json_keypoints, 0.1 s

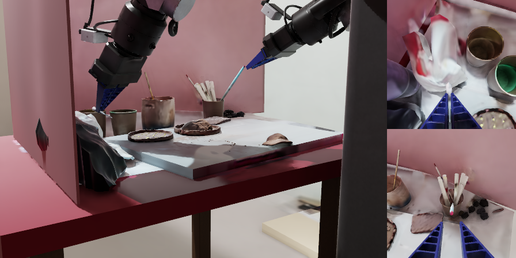R 419 -158 163, 85 23 -47, 26 -97 0, 25. L 451 264 89, 56 21 -80, 34 -94 -1, 6. Camera -396 696 215, 76 -62 -18, -63 -78 0
{"right": {"points": [317.1, -186.1, 219.9, 413.5, -136.8, 163.4, 425.1, -180.0, 163.3]}, "left": {"points": [383.8, 238.2, 184.6, 455.9, 251.1, 88.6, 446.9, 275.9, 88.8]}}

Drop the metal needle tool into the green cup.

{"right": {"points": [317.3, -186.0, 220.0, 413.7, -137.1, 163.4, 425.2, -179.6, 163.4]}, "left": {"points": [372.2, 221.0, 173.5, 465.3, 226.1, 97.4, 461.6, 245.7, 96.8]}}
